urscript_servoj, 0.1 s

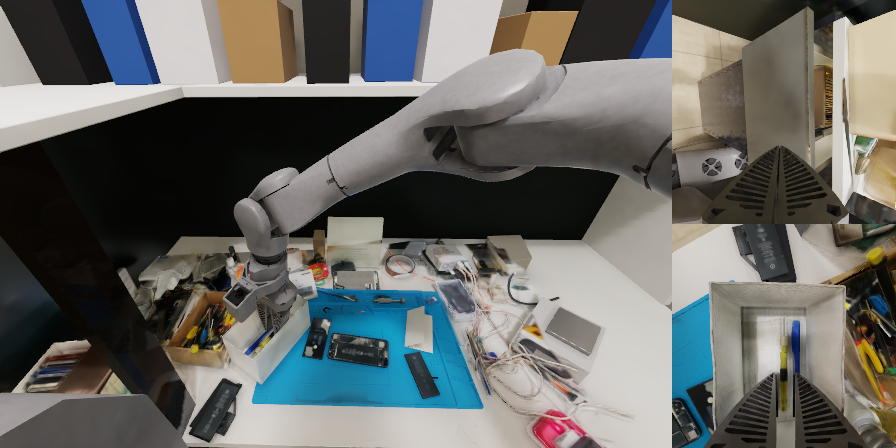R joints 14 10 -121 -80 30 -22 50, 174 183 275, 7 10 -99, 54 83 12, 21. L joints 157 -3 -47 -117 -111 44 5, -129 440 195, 71 -3 -71, 71 -3 71, 0. Base. Camera -231 26 831, 84 1 -54, 1 -100 -1
servoj([0.2484, 0.1713, -2.1194, -1.3974, 0.5186, -0.3877, 0.8705]) # right
rq_move(211) # right
servoj([2.7481, -0.0528, -0.8201, -2.0483, -1.9367, 0.7729, 0.0942]) # left
rq_move(255) # left
set_base([0.000, 0.000, 0.0000])

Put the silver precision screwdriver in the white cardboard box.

servoj([0.2603, 0.1647, -2.1142, -1.4184, 0.5216, -0.3893, 0.8748]) # right
rq_move(209) # right
